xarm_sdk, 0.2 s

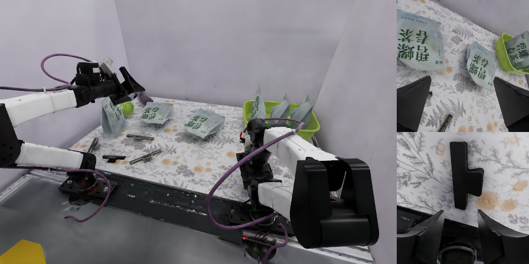R 109 -277 42, 27 9 -96, 31 -95 0, 46. L 316 232 250, 94 -27 -22, -11 -82 56, 94. Camera -365 -186 576, 80 17 -57, 20 -98 -1
right.set_servo_cartesian([109.0, -276.5, 41.9, 179.8, -16.7, 18.3])
right.set_gripper_position(416)
left.set_servo_cartesian([316.4, 232.3, 250.5, 111.6, -52.7, 56.1])
left.set_gripper_position(850)

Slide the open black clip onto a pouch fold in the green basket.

right.set_servo_cartesian([104.3, -278.2, 43.1, 180.0, -15.8, 17.4])
right.set_gripper_position(420)
left.set_servo_cartesian([316.4, 232.3, 250.7, 111.6, -52.7, 56.2])
